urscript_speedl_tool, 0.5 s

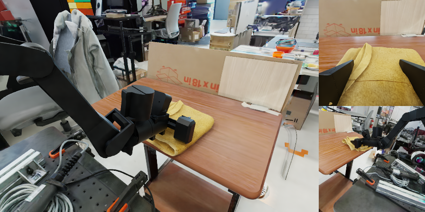R 28 310 437, 58 29 76, 79 2 -61, 86. Camera 341, -3 53 85, 100 6 0

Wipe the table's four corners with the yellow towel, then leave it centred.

speedl(in_tool([0.002, 0.060, 0.002, -0.03, 0.01, 0.00]), a=5)
rq_move(0)
